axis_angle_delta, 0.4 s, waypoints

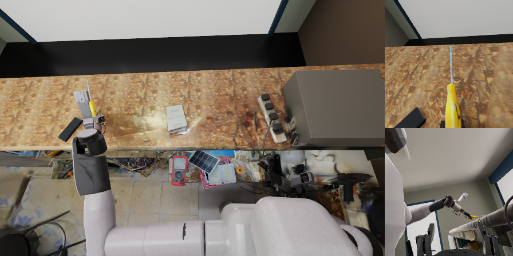R 206 -50 330, 19 76 63, 97 -7 -22, 70. L 449 700 395, 64 50 -59, 37 -87 -34, 23. Camera 133 197 1074, 35 6 -94, 2 -100 -6

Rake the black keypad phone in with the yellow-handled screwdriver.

right position: 0.0 0.0 0.0; rotation: 0.02 -0.76 0.65 0.1; gripper: 7.0
left position: 1.3 -3.6 -0.4; rotation: -0.74 -0.54 0.39 16.3; gripper: 0.0
